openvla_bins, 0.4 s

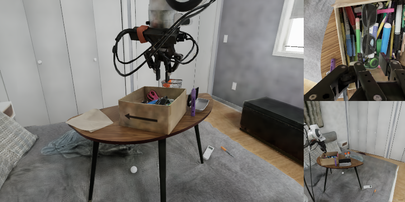R 38 -83 645, 3 86 51, -88 -21 42, 32. Camera 304, -3 -95 -31

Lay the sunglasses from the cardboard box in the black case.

122 148 132 135 128 125 94
